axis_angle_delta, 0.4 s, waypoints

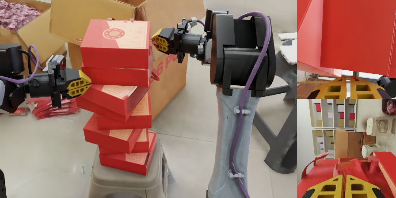R 501 -48 191, 21 98 -6, 2 -7 -100, 0. L 305 103 171, 41 -90 -12, 10 -9 99, 0. Camera -218 -122 618, 73 9 -68, 13 -99 1

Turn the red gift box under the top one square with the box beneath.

right position: -1.5 0.6 -1.4; rotation: -0.04 0.90 0.44 3.3
left position: 1.5 0.8 1.0; rotation: 0.03 -0.79 0.62 3.4
